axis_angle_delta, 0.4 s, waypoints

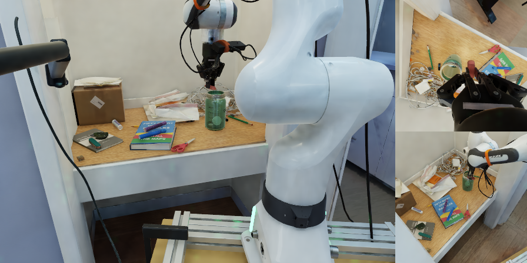R 643 204 220, 1 3 -100, -72 69 1, 21. Camera -465 144 482, 92 9 -39, 10 -99 0

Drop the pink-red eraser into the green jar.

position: 4.9 -1.5 3.2; rotation: -0.07 0.00 1.00 29.9; gripper: 0.0
